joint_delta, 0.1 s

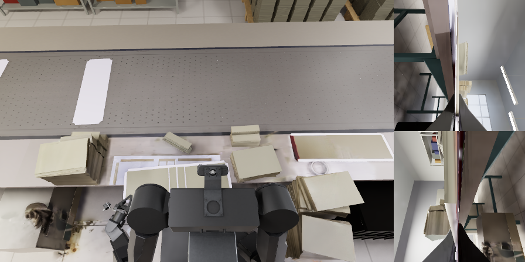R joints 25 6 34 -78 -79 34 -1, 193 42 0, 79 62 -1, -1 0 -100, 2. L joints -29 -14 30 65 124 -39 -68, 163 402 5, 92 -39 -1, 1 0 100, 2. Camera -159 43 1249, 50 0 -86, 0 -100 -1

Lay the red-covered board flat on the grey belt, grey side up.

R519499503432505454505498 L485504537566488558495498
